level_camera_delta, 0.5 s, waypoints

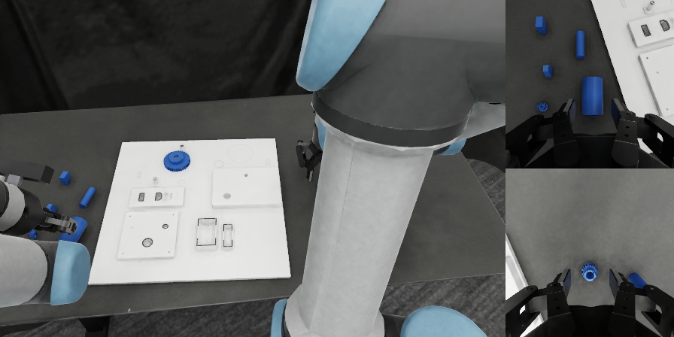R 159 686 609, 0 100 1, 98 0 -22, 46. L -369 651 452, 10 91 41, 98 0 -22, 44. Camera 726, 0 74 68, 100 0 0

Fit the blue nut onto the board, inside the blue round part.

R499508499499500500501 L500500500500500500499
